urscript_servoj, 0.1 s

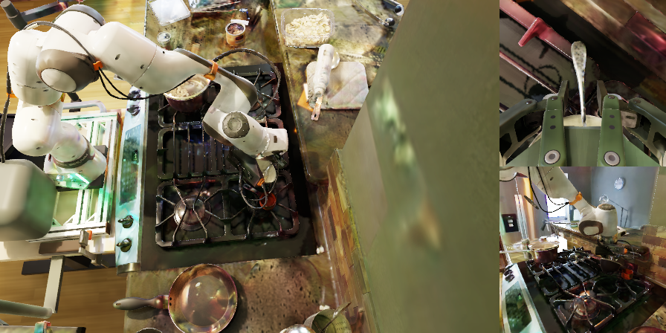R joints 1 25 -10 -112 41 153 -80, 688 -92 71, 38 17 -91, 59 -80 9, 34. Camera 568 -634 1110, 2 45 -89, 100 -8 -1
servoj([0.0158, 0.4384, -0.1828, -1.9552, 0.7156, 2.6741, -1.3971])
rq_move(156)

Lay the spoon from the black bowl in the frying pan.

servoj([0.0115, 0.4393, -0.1802, -1.9510, 0.7166, 2.6711, -1.3998])
rq_move(255)
